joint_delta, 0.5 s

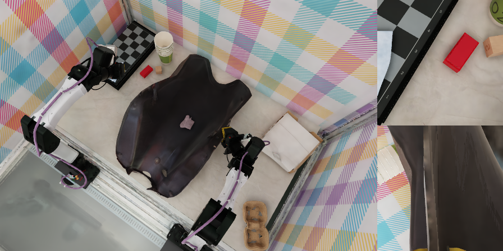R joints 0 107 70 -5 -52 78, 462 -170 165, 46 79 -41, -53 -13 -84, 8. L joints 2 91 87 -48 -9 -25, 423 346 244, 59 18 -79, 45 -88 13, 26. Camera 110 -223 1293, 24 16 -96, 55 -83 0

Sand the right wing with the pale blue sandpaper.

R500500500500500500492 L661659612417600752501
